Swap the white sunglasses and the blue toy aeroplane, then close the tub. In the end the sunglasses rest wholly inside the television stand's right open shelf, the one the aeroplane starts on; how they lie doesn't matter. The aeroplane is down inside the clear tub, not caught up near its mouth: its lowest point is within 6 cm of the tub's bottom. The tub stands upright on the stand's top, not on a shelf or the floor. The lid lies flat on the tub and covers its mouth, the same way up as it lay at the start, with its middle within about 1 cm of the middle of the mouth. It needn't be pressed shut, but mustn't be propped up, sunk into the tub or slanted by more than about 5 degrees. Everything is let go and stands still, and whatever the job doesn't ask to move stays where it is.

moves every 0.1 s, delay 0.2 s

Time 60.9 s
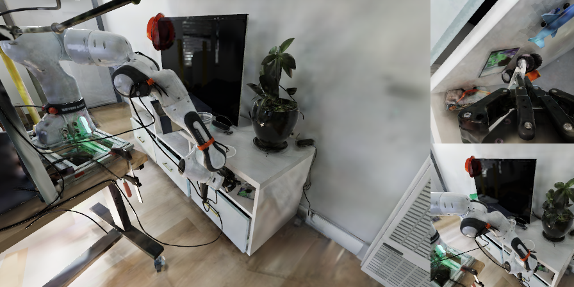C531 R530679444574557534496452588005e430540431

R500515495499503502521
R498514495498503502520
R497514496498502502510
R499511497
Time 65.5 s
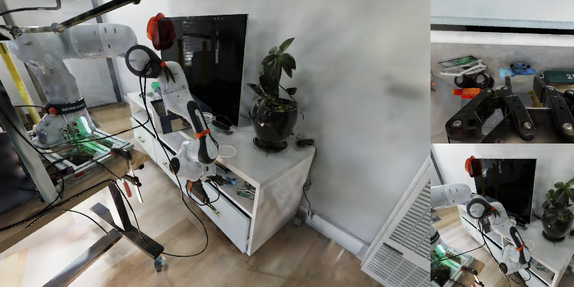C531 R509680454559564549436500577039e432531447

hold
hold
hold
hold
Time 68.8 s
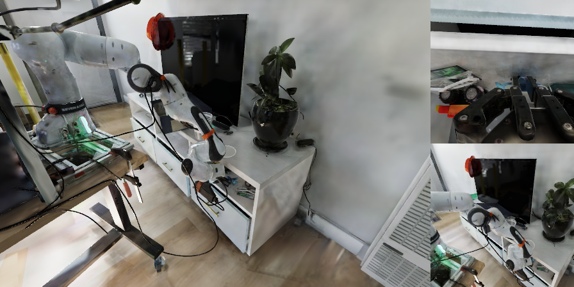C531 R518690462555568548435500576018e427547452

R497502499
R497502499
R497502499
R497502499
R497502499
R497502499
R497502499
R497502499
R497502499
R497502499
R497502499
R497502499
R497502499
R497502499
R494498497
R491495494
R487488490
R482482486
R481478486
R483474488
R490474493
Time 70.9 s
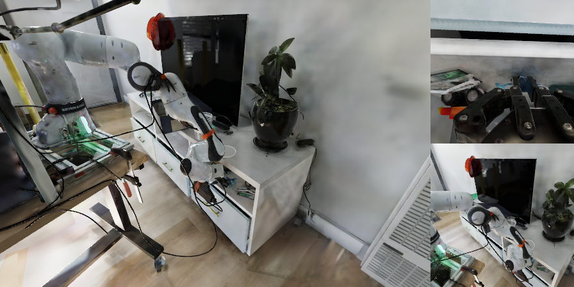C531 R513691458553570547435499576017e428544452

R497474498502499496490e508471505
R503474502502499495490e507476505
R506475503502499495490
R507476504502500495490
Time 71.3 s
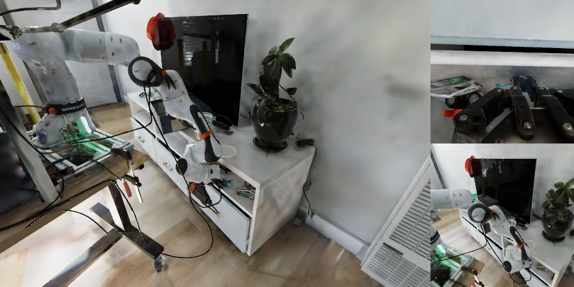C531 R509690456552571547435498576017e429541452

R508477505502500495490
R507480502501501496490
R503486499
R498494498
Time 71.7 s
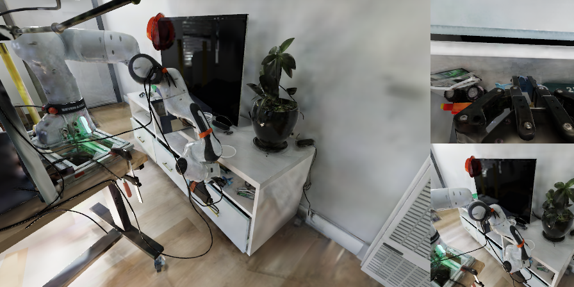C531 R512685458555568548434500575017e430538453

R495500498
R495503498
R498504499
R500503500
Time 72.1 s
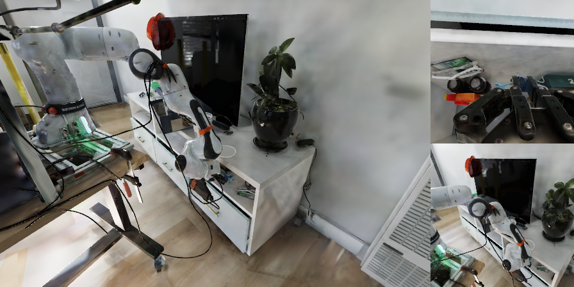C531 R511683457555568548435500576017e430535454

R502502501
R503502501
R503502500
R503502500
R503502500
R502502500
R502502500
R501502499
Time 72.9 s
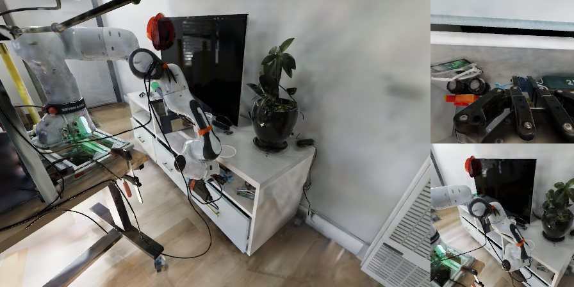C531 R511683457555568548435500576017e430535454

R500503499
R500503499
R500503499
R500502498
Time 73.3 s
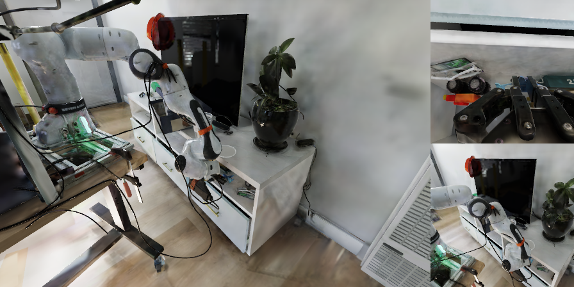C531 R511684457555568548434500575017e430536454

hold
hold
hold
hold
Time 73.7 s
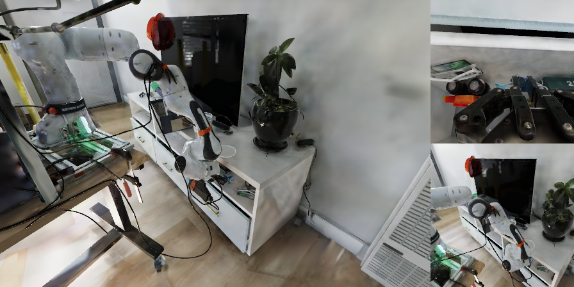C531 R511684456555568548435500576017e431535453

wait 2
R494495495
R488491490
R473480478
R459469469
R448454466501498501490e508442511
R441442468501496503490e506434517
R437428484501491512490
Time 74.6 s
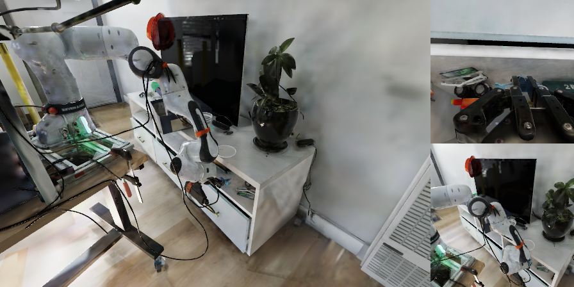C531 R504682448554570547435499576017e431530453

R434417503502485521490
R438407524502481529490
R442399535501479533490
R449397540497478530490
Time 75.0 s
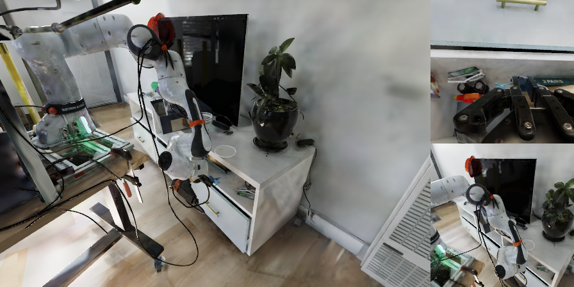C531 R488663442531579553426486566017e431511459

R452398541494477526490
R456399540490477520490
R459401538488476516490
R462402538486475513490
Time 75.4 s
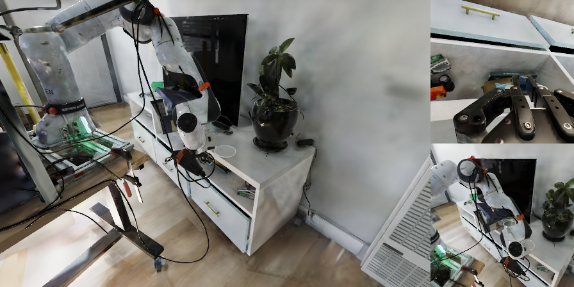C531 R482639450501587549418473550017e424491469

R464404538485474510490
R467408541482472506490
R469413544479470502490e426431514
R473424548476469495490e422439511
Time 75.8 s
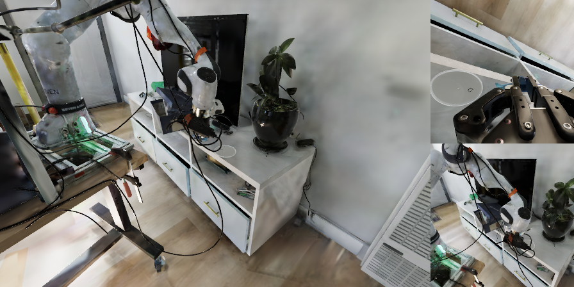C531 R477609462480595525408473528017e405470481

R478434550475468490490
R483449556475468486490
R488462560474468485490
R497486561478474487490
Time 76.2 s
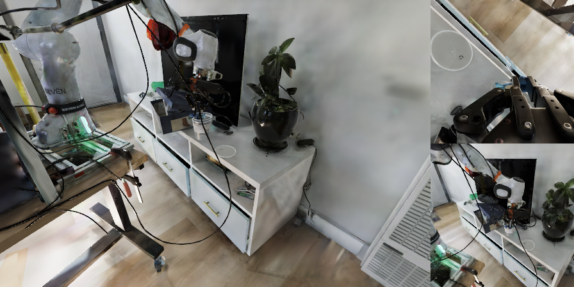C531 R477590476486599495401487504017e388460487

R506505560481480489490e474522534
R512514541485487492490e492527529
R516517526488492495490
R512513509492496498490
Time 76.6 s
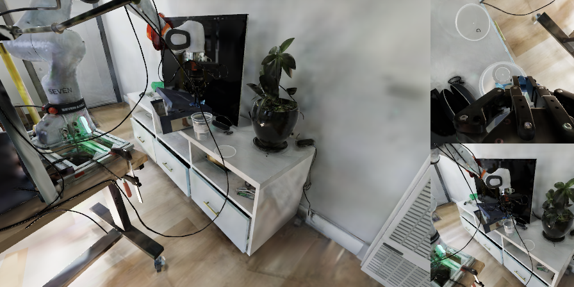C531 R477586499504597476402499481017e375461495

R508507501495499499490
R503503496
R500501496
R498500496
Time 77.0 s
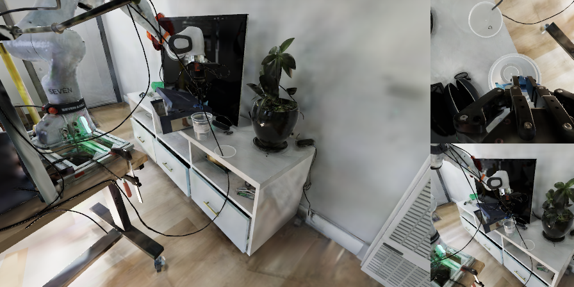C531 R480589502508595470403502478017e374466500

R497501497
R496501498
R495501500
R495500501
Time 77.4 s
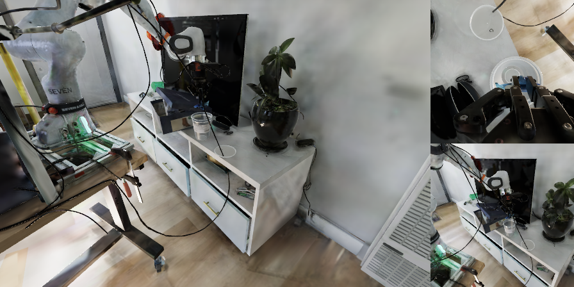C531 R481590501508595469403501478017e375467501

R496499502
R496498502
R497498501
R497498500
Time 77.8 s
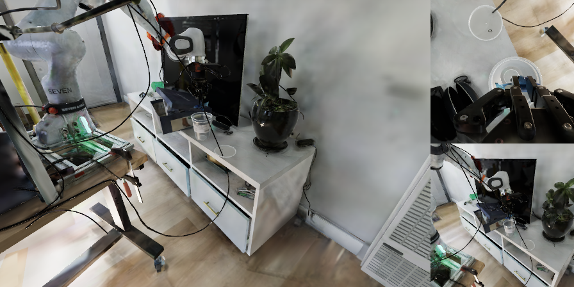C531 R480590501508595469403501478017e375467500

R498499499
R498500499
R498501499
R499501499
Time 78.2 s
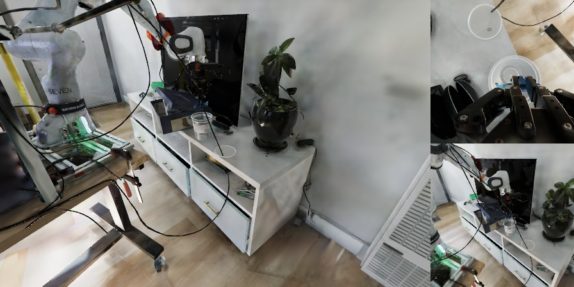C531 R480589501507595470402500478017e375466500

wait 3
R500508499502499501490
R500516499505499501490
R502531499509499502490
R504542500512499502490
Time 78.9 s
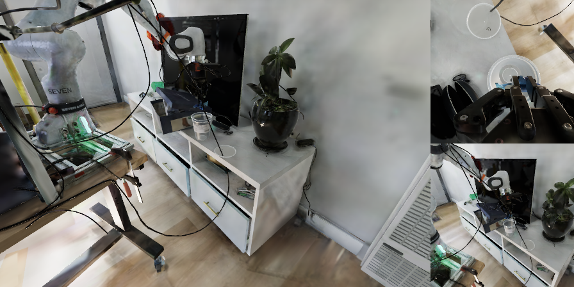C531 R479591501506595470402499478017e377466499

R505549500511499501490
R506550499508499500490
R506550499504499498490
R507551499502498498490
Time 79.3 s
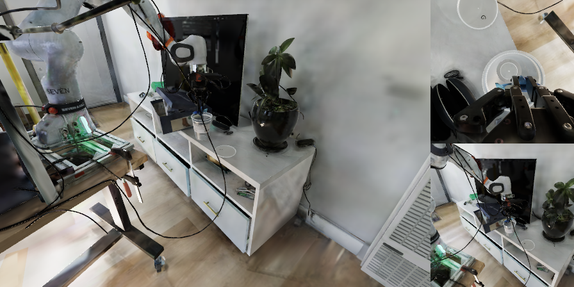C531 R478604501502598480402497479017e384469498

R508547499500498497490e518530511
R510542499500498497490e517529510
R511535498500499497490
R511530497
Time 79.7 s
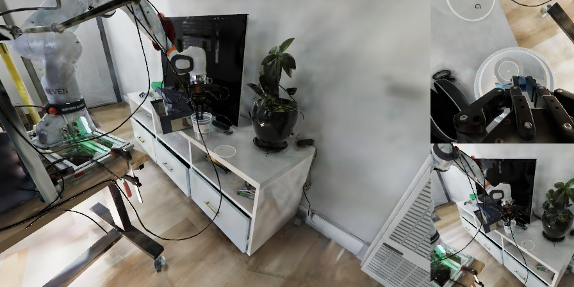C531 R477615502502598481402498478017e388474499

R511523497
R510517498
R510513497500499498514
R509511497500499498510
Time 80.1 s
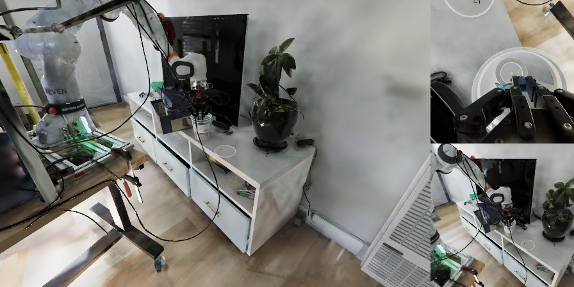C531 R478619502502598481402498478017e390476500

R508511497500499498510
R508511496
R507510496
R505508497
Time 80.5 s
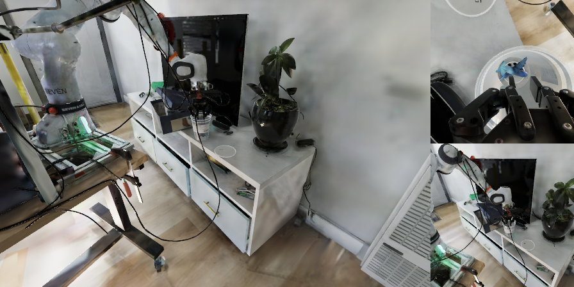C531 R479620502503598482402499479027e391478500

R504504499
R502501500
R501498501
R500497500
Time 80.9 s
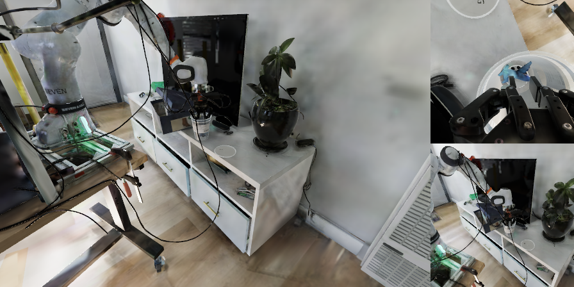C531 R480623501504598481403500478027e391480501

R499497500
R499497499
R499497499
R499497499
R499497499
R498498500
R498498500
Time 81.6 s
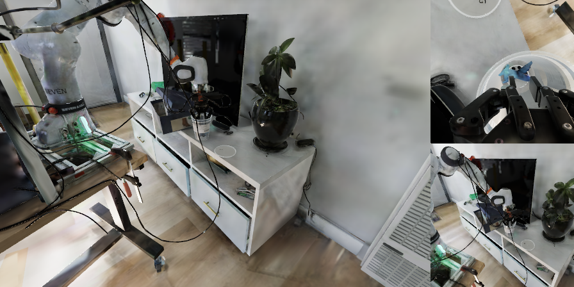C531 R481622501504598481403500477027e391480502

R498498500
R497498500
R497499500
R497499499
R497500499
R497500499
R497500499
R498500500
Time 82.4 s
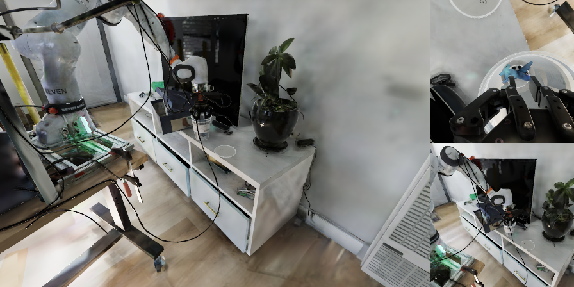C531 R481622501504598481403500478027e391480501

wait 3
R499492501
R499484502
R498466502
R498451502
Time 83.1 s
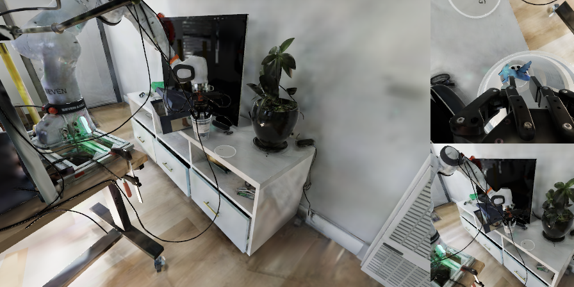C531 R480621502504598482403500477027e390478501

R499441498500501501511
R499436494500503501511
R509450471504509501509
R518465450507514501500e517468461
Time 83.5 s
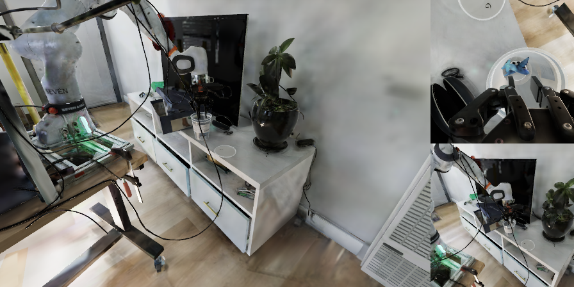C531 R482607502505598483403501477039e388471498

R526483431510517502500e533478456
R533494421512518502500
R534515428512516502500
R532532439511514501500
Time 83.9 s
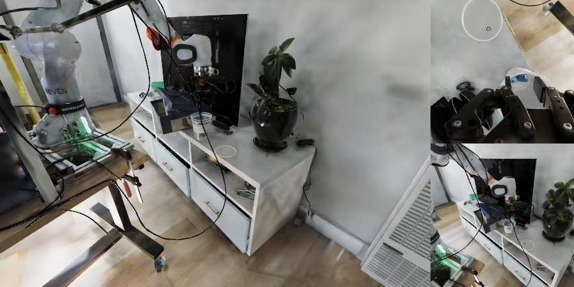C531 R489599481501600492400500494039e394464487

R526556461508508500500
R525574476504504499500
R522582488
R520584493e543563501
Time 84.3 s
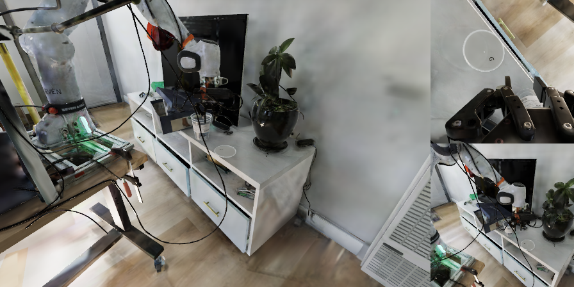C531 R493607467498600502400498504039e405468480

R518571497497500498500e535555500
R518556498
R517536499
R517521499
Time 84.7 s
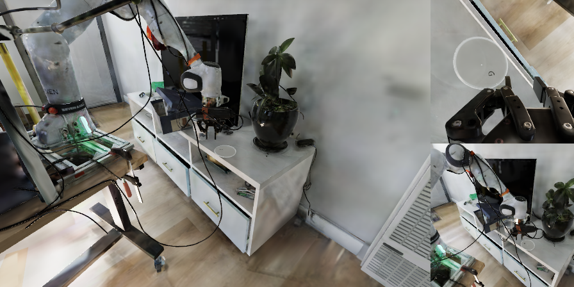C531 R493627466498600500400498503039e413478480

R515512499
R513509499
R511510499
R510510498
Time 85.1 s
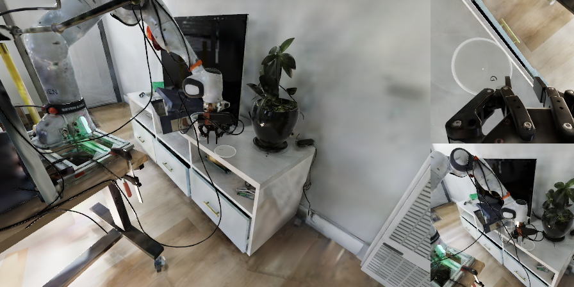C531 R495630466499600500400499503039e416483480

R508510498
R506509498
R504506499
R502503500
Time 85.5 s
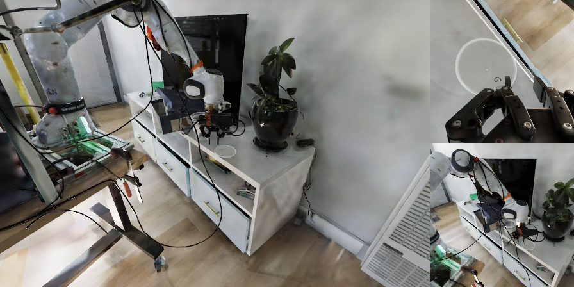C531 R497632466500600500400500504039e417484479

hold
R499498501
R499497501
R498497500
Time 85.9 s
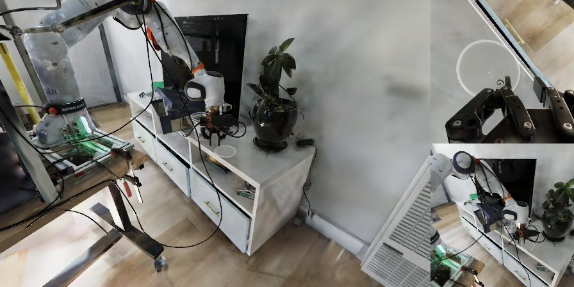C531 R498633466500600500400500504039e417486479

R498497500
R498498500
R498498500
R498498500
R498498500
R499504502500505501500
R499510504500510501500
R499517506500513501500
R500523506500514500500
R501526504499510500500
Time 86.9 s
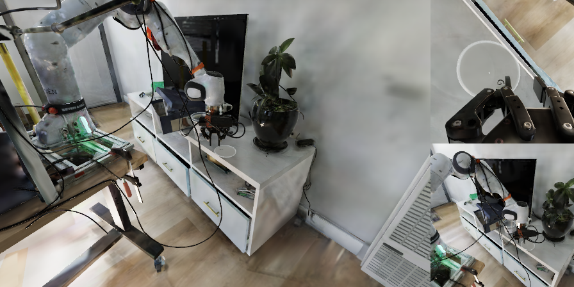C531 R498634466500600501401500512039e418487479

R503525502499506500500
R504523501499503500500
R506521500
R506516500
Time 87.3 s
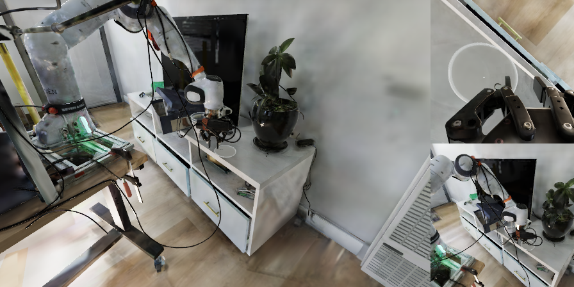C531 R496639468499600501402499521039e418490480

R506512500
R506509500
R505508499
R505507499499500499462
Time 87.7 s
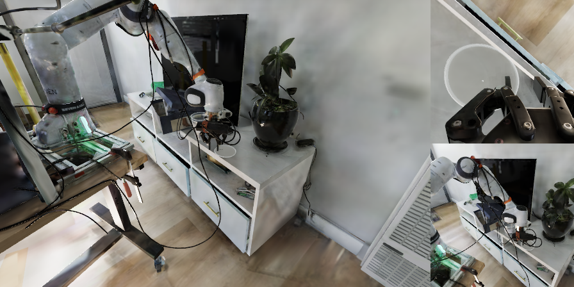C531 R497641468499600501402499521039e419492481

R504507499499500499462
R502506499499500500465
R499505500500500501475
R496505500500500501485
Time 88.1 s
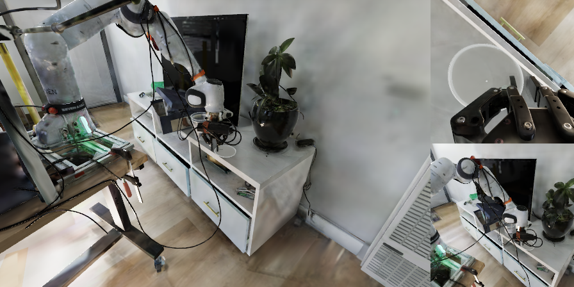C531 R499642468501600500402501521015e419493481

R496505499500499501493
R496505499500499501493
R496505499500499501493
R496505499
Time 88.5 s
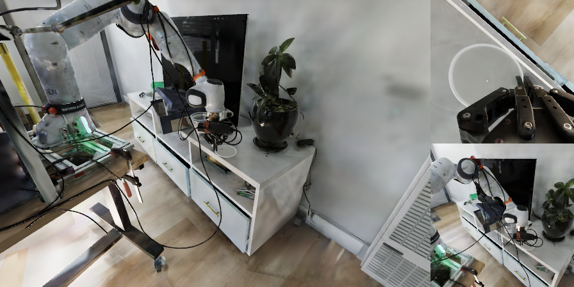C531 R499641468501600500402501521007e418492481

R496505499
R496505499
R496505499
R496505499
R496505499
R496505499
R496505499
R496505499
R496505499
R496505499
R496505499
R496505499
R496505499
R496505499
R496505499
R496505499
R497498500
R498491500
R498479501
R498467502
R493446507
R487428512
R477411517
R469402520500500503493
R460400523500500504493e446415491
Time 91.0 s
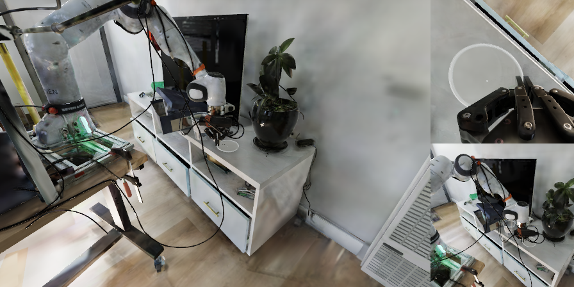C531 R502629471503600500402503521007e414485482

R454403524501500504493e443417484
R442424535501500504493
R432444544501501504493
R425470551501500504493
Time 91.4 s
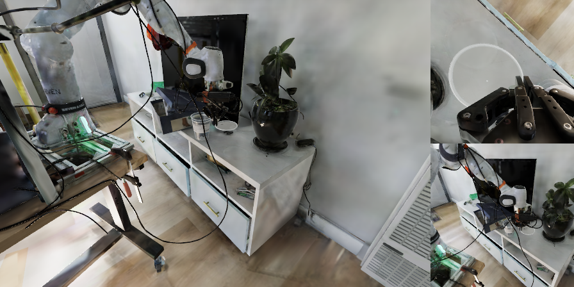C531 R497604480503600499402504521007e402468483

R424488553500500504493
R433501546
R443506538
R457506526e483488498
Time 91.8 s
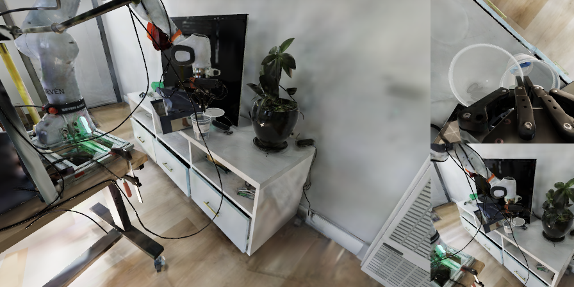C531 R479600499500600501402500521007e391459485

R467503518e488489495
R478498506
R486493499
R490490495
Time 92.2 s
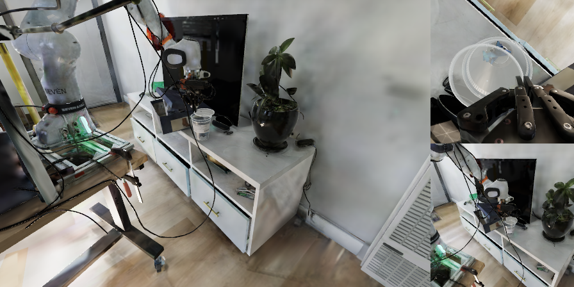C531 R469604508500600500402500521007e387459488

R491489494
R491489495
R491489494
R492490496
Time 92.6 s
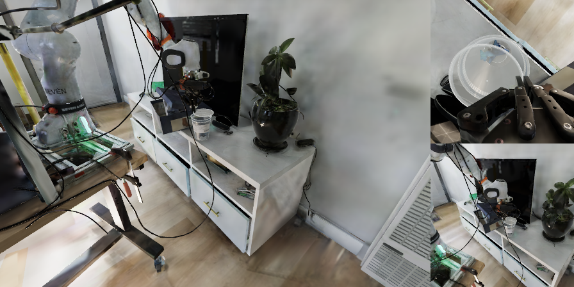C531 R469604508500600500402500521007e386459487

R493492497
R496494499
R498498499
hold
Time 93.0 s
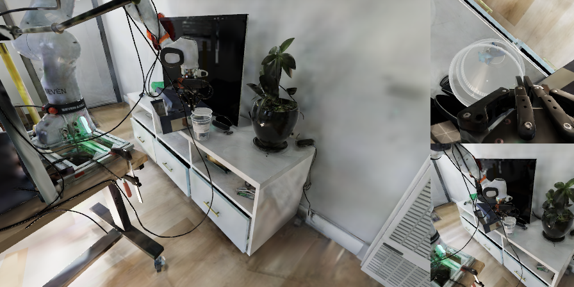C531 R467602507500600500402500521007e386456485

R501502500
R502502500
R503502500
R503502500
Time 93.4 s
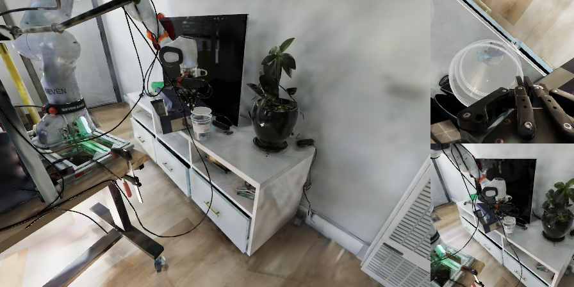C531 R466601507499600501402499521007e385455484

R503502499
R503502499
R503503499
R502503500
R502502501
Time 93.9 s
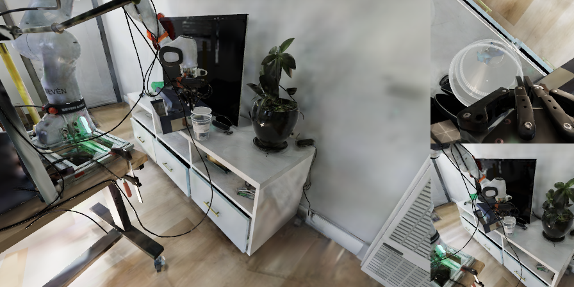C531 R466601506500600500402500521007e385456485

R502501502
R503500502
R502500502
hold
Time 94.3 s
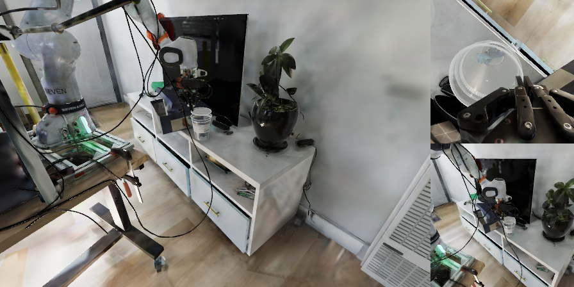C531 R466602506500600500402500521007e385456485

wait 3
R498505499500500499493
R496509498500500497493
R495513497
R493516498
